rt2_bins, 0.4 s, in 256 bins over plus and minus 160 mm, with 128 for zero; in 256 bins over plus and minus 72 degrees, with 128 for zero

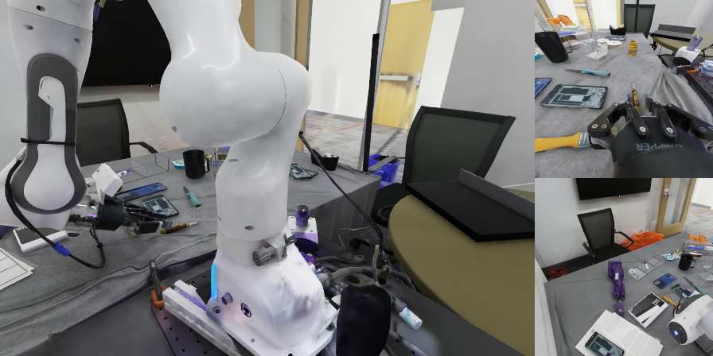R 350 41 44, 0 -88 -47, -100 0 0, 36. Camera -315 224 433, 72 -58 -38, -63 -78 0

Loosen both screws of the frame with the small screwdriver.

0 128 120 112 128 128 128 151
